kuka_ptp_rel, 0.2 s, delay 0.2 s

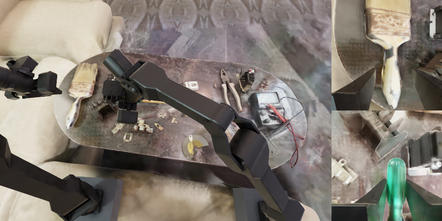R joints 54 140 128 -49 -5 -37, 332 210 79, 22 45 -86, 97 0 24, 18. L joints 39 109 92 -71 23 35, 326 455 111, 27 -29 -92, 2 -95 31, 45. Camera 51 45 590, 43 3 -90, 6 -100 0

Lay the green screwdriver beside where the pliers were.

R: PTP_REL {A1 -0.40, A2 1.07, A3 -0.35, A4 1.50, A5 -0.32, A6 -0.18}
R: GRIP(4.2)
L: GRIP(44.5)
